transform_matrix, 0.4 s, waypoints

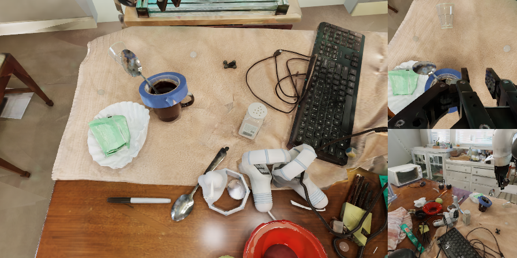R 396 -102 257, -18 -29 -94, -58 80 -14, 27. Camera 816 -60 556, -46 0 -89, 1 100 0
matrix: -0.795 -0.581 -0.176 0.396 -0.522 0.802 -0.289 -0.102 0.309 -0.138 -0.941 0.257; gripper: 0.027

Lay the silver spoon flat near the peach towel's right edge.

matrix: -0.390 -0.912 -0.125 0.466 -0.780 0.399 -0.482 -0.134 0.490 -0.090 -0.867 0.169; gripper: 0.028
